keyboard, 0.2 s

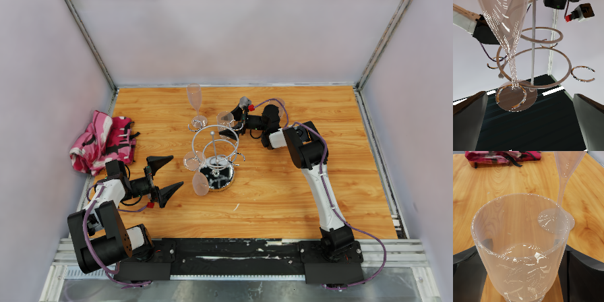R -33 900 656, -99 -8 9, 9 0 100, 67. L -186 790 393, 91 17 38, -39 -1 92, 93. Camera 968, -2 86 51, 100 2 0

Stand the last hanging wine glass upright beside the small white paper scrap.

R> x41
